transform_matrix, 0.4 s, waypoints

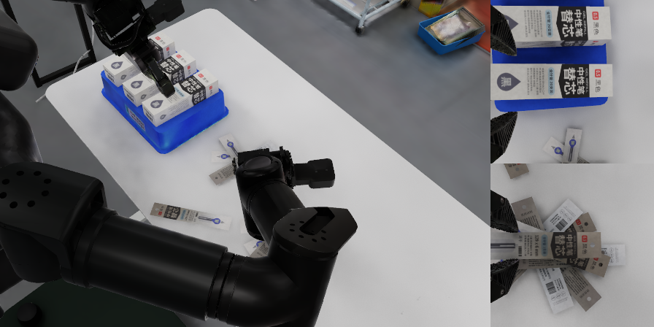R 410 -238 68, 17 -2 -99, -63 -77 -9, 34. L 439 170 159, 25 -3 -97, -10 -100 0, 70. Camera -43 -610 1064, 42 43 -80, 72 -69 1
right matrix: 0.761 -0.627 0.168 0.410 -0.633 -0.774 -0.020 -0.238 0.142 -0.091 -0.986 0.068; gripper: 0.034
left matrix: 0.964 -0.098 0.248 0.439 -0.094 -0.995 -0.028 0.170 0.249 0.004 -0.968 0.159; gripper: 0.070

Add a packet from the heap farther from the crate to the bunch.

right matrix: 0.597 -0.793 0.119 0.323 -0.783 -0.609 -0.126 -0.091 0.172 -0.018 -0.985 0.062; gripper: 0.028
left matrix: 0.964 -0.098 0.249 0.439 -0.094 -0.995 -0.027 0.170 0.250 0.002 -0.968 0.159; gripper: 0.069
